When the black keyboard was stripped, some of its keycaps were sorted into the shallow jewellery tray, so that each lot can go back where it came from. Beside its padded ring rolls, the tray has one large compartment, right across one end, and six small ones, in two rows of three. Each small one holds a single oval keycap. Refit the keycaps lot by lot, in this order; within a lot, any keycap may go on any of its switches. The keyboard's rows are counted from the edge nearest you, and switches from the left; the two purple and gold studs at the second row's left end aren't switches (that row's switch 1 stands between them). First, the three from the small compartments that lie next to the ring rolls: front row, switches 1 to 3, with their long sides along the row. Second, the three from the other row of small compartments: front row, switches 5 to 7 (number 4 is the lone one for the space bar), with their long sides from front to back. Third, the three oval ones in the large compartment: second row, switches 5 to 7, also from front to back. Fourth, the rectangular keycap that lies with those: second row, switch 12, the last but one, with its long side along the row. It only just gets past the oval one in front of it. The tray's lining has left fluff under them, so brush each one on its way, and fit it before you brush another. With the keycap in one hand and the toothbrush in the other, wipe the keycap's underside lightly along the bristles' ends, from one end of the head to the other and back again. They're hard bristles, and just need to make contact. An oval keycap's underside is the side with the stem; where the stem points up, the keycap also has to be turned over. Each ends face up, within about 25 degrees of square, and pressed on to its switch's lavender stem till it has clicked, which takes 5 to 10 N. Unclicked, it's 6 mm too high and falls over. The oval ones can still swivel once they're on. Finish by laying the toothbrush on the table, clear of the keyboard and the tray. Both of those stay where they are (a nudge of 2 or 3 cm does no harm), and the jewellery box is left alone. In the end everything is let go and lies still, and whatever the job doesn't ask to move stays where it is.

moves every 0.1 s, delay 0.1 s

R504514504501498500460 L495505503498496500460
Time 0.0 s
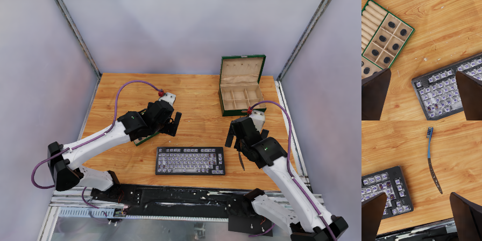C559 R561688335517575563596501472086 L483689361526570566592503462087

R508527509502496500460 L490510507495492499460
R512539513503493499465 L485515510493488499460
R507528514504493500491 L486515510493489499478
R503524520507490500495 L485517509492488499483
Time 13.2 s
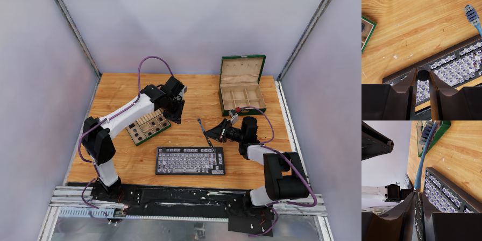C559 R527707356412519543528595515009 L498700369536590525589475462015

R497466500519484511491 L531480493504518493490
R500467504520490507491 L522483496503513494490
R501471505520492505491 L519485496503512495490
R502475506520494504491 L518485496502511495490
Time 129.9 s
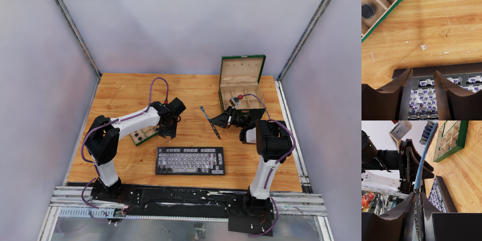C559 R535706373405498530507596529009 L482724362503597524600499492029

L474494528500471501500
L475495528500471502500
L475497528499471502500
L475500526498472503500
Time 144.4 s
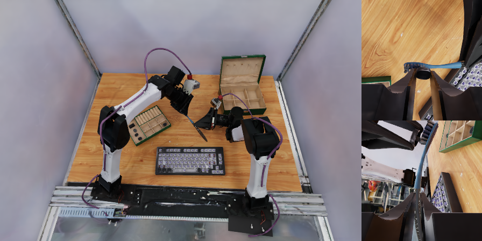C559 R516709370401498515502597526009 L505705384554583511555474421019

L496502507515521504490
L496502508515521504490
L496502508515521504490
L497501506511515504490
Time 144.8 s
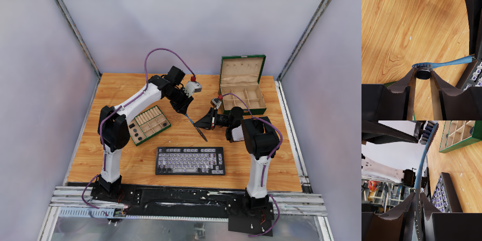C559 R516709370401498515502597526009 L504705386554583511539487409019

L498501504507509503490
L498501502504504502490
L498501501502502501490
hold
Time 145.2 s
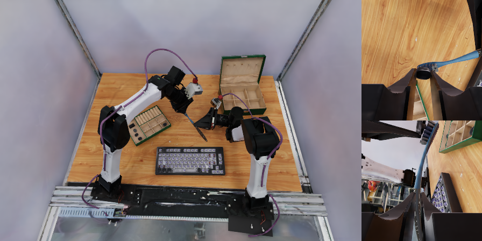C559 R516709370401498515502597526009 L503706387554583511529494405019

hold
L498501502505506502490
L498501504508511503490
L498501504508510503490
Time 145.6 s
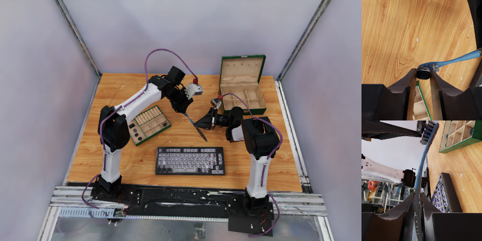C559 R516709370401498515502597526009 L503706388554584511526496404019

L498500503505507502490
L499500502503504502490
hold
hold
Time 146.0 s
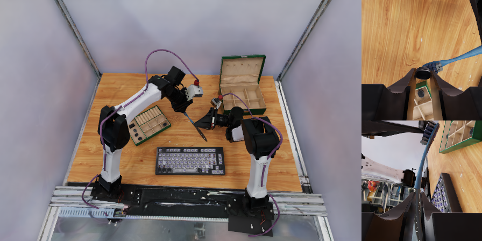C559 R516709370401498515502596526009 L503706388554584511519501402019

hold
hold
L498500500501501501490
L498500501503503501490
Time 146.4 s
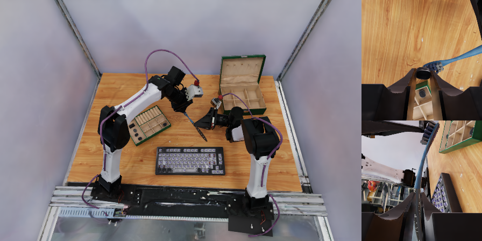C559 R516709370401498515502596526009 L503706389554584511518502402019

L498500500503503501490
L498500500502503501490
L499500497497496500490
L500500494493490498490
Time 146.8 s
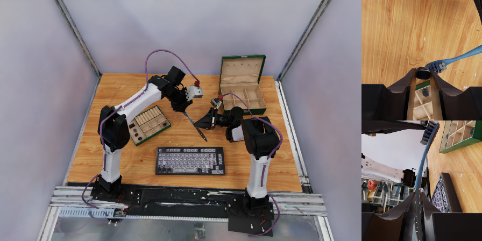C559 R516709370401498515502596527009 L503706389553584512516505401019

L500500492489485497490
L501500491486481497490
L502500489485479496490
L503500488484478495490
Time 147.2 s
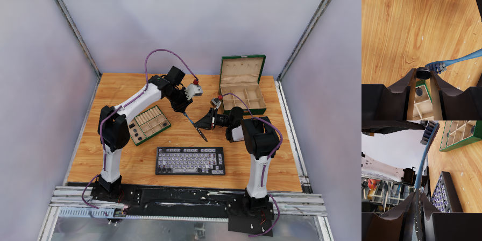C559 R516709370401498513502596526009 L502706389552584513526499403019

L505499488483478495490
L505499487483478495490
R500500502 L506498487483478494490
R500500502 L507498486482479494490
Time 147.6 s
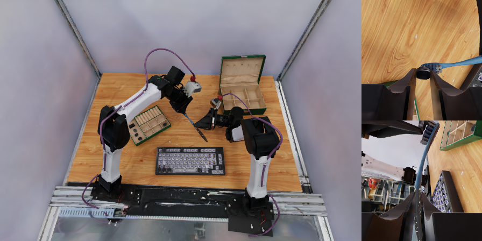C559 R516709370401498513502597526009 L503706387552585514544487411019

R500500502 L508498486482479494490
L508497486482479494490
L507498488485484495490
L507498489489489496490
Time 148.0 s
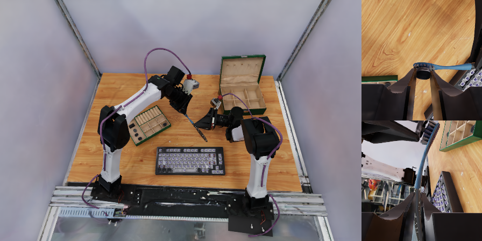C559 R516709370401498514502597526009 L504706386552584514559476423019

L506498489492494496490
L506498490493497497490
L506499490494498497490
L506499490495499497490
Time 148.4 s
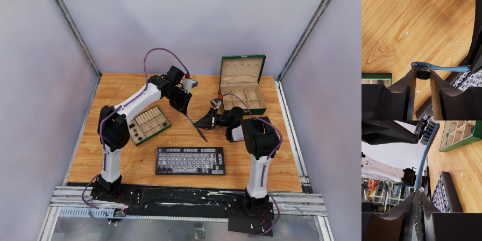C559 R516709370401498514502597526009 L504706386552584514564473428019

L505499491495500497490
L504499492496500498490
L503499493497501498490
L502499494
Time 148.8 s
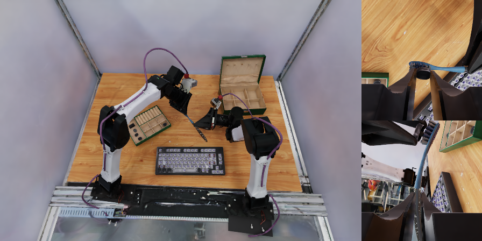C559 R516709370401498514502597526009 L504705386552584514566470431019

L502500494
L501500496
L500501497
L500501497
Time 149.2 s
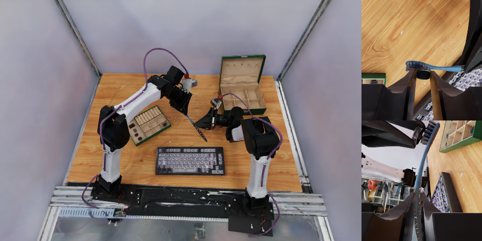C559 R516709370401498514502596526009 L505705385554583512565468431019

L500501498
L499501498
L499501498
L499501498
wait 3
